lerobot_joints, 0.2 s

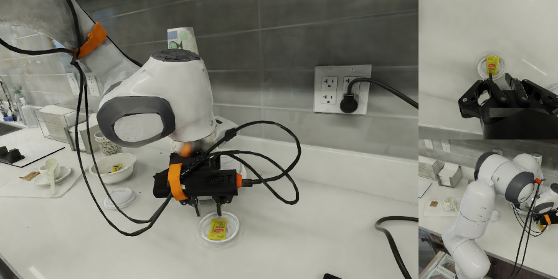R joints -24 19 3 -130 19 155 -73, 530 -187 62, 16 9 -98, -57 82 -2, 44. Camera 215 -515 423, 67 64 -39, 65 -75 -11
{"j1.pos": -23.8, "j2.pos": 18.9, "j3.pos": 2.9, "j4.pos": -130.5, "j5.pos": 19.2, "j6.pos": 155.5, "j7.pos": -72.6, "grip.pos": 50}

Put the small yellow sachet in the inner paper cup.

{"j1.pos": -26.2, "j2.pos": 20.6, "j3.pos": 4.0, "j4.pos": -128.2, "j5.pos": 21.1, "j6.pos": 154.0, "j7.pos": -76.5, "grip.pos": 50}
